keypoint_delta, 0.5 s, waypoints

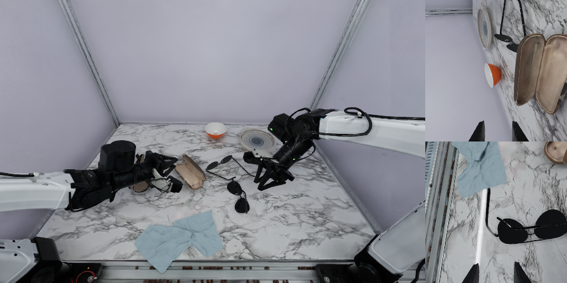R 156 430 309, -57 79 -25, -8 24 97, 32. L -131 416 380, 63 38 67, -31 92 -24, 26. Camera 571, 1 64 77, 100 -1 0

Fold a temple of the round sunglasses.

R455562480517504490505500479 L500501500501495501498503499
